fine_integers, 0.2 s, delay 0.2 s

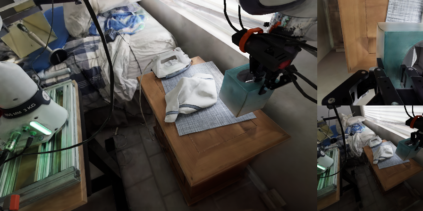R 678 -268 175, 0 3 -100, 8 100 3, 25. Camera 297 -491 531, 17 64 -75, 92 -38 -12
67786,-26828,17524,-1231,-31387,-404,2541

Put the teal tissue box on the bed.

67635,-26679,17815,-1347,-31343,-330,2502
